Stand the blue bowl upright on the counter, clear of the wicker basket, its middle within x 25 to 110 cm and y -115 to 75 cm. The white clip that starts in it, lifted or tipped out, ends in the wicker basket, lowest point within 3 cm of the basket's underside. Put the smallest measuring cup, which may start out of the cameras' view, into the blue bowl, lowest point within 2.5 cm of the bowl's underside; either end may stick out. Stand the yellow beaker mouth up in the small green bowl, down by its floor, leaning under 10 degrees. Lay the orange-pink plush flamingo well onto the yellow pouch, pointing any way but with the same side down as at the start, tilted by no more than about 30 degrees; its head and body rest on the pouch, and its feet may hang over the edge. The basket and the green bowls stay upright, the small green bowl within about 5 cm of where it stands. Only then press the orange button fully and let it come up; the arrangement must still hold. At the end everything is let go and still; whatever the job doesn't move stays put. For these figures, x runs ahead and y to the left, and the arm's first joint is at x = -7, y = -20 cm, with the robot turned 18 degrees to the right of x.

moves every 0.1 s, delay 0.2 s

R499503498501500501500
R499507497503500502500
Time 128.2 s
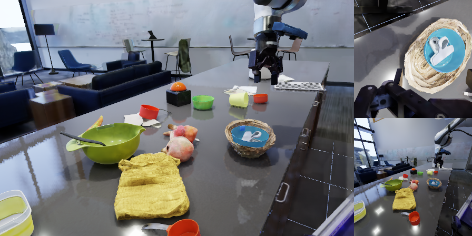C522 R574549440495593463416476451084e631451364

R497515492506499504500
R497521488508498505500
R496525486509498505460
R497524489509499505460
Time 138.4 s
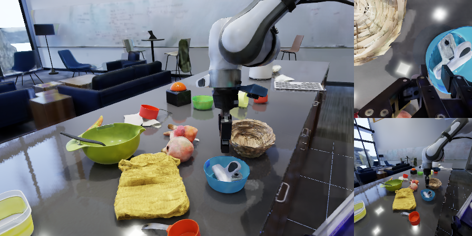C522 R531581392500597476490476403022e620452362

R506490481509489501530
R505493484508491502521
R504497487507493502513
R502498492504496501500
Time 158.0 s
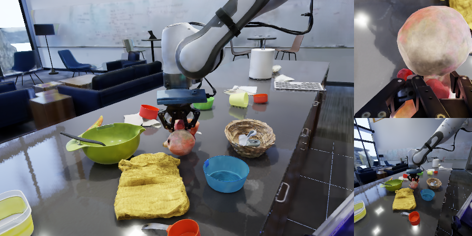C522 R499584421501600501400501501033e595462379

R496495499
R497496499
R497496499
R497496499
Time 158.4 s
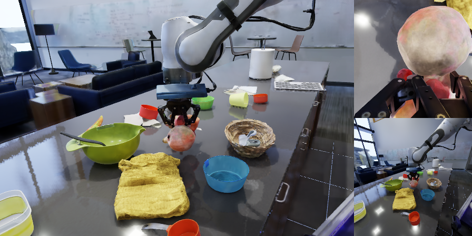C522 R498582421501600500400501501033e596461378

R497496499
R498497500
hold
hold
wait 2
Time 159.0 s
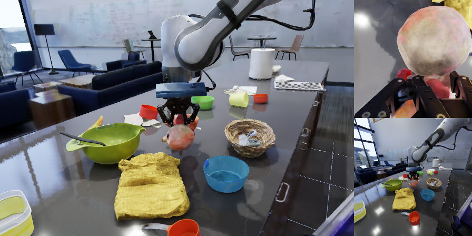C522 R498581421500600500400500500032e596461377

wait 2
R500497498
R499494497
R497488492501501500490
R495485488
R493483481502502499490
R492482478503502499490
R490485474503502500490
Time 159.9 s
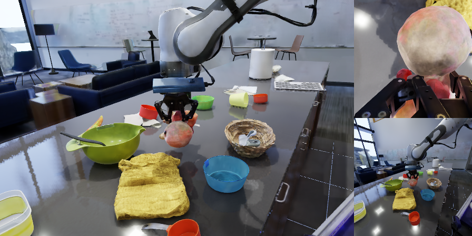C522 R496576417500600501400500501032e598460375

R490488472503502500490
R490493473503502500490
R489494472503502499490
R489495472503503499490
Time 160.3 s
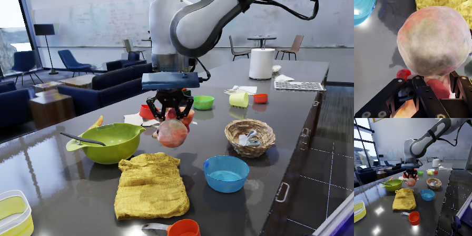C522 R492570405500600504400500504032e599459371

R489495472503503500490
R488498472503502500490
R488500471502502500490
R487502471502502499490
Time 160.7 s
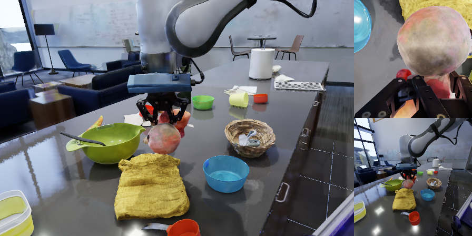C522 R488567393501600508400500507032e598459368

R487503471503502499490
R487505472503502500490
R487506472503502500490
R488511475503502500490
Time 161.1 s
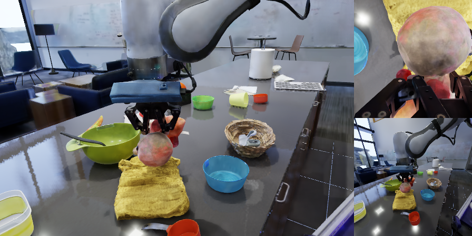C522 R483568382502599510400501510032e595460366

R489514478503502500490
R493510487
R495511493501501500490
R496513495
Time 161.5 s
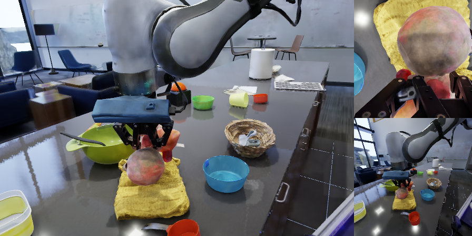C522 R479572369502599514401500512032e589463364

R495517493502501500490
R495510495
R497506499
R499507501
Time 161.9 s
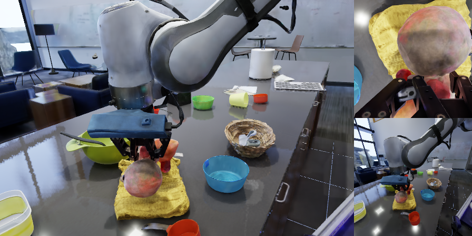C522 R478578366503599515401501514032e586465364

R499510500
R498509499
R498507499
R499507500
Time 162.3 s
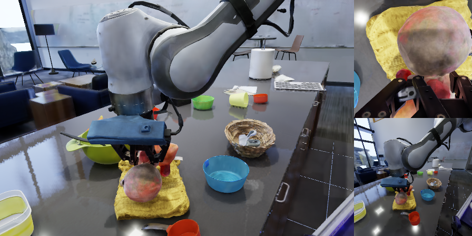C522 R477580366503599515401501514032e585465364

R499508500
R499505500501501500540
R499503500501501500540
R499501500500500500540
